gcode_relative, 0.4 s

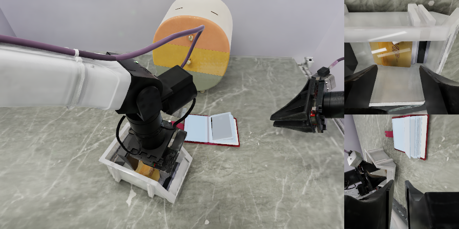R 319 -275 122, 44 72 -54, -9 -56 -82, 20. L 219 20 48, 12 -10 -99, -40 -92 4, 67. Camera -14 -20 501, 66 -1 -75, 1 -100 3

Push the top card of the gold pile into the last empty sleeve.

T1 G91 G1 X0.0 Y0.0 Z0.0 A0.0 B0.0 C0.0 S20.8
T2 G91 G1 X-0.1 Y-0.2 Z-1.2 A-0.1 B-0.1 C0.0 S65.9
